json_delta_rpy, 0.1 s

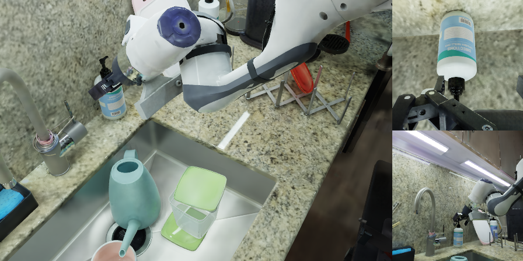R 836 -87 308, 66 -14 -73, 21 98 -1, 88. Camera 359 401 871, 30 -59 -74, -89 -45 0

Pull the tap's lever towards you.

{"arm": {"position": {"x": 8.4, "y": 10.4, "z": 4.7}, "rotation": {"roll": 0.1, "pitch": 1.3, "yaw": 1.2}, "grip": 0.55}}
